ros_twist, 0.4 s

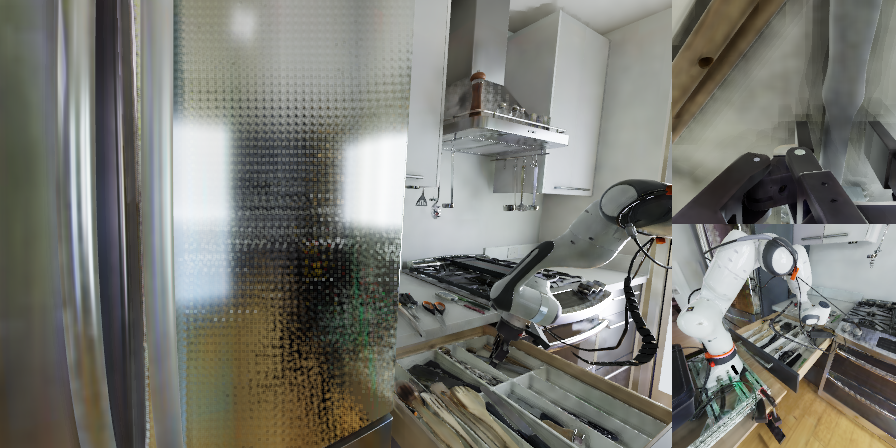R 612 -140 -138, 21 21 -95, -67 74 2, 36. Camera -46 730 429, 93 -35 -9, -35 -94 3

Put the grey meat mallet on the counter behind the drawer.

twist: {linear: {x: -0.001, y: -0.001, z: 0.001}, angular: {x: 0.02, y: -0.01, z: 0.00}}
gripper: {position: 0.000}
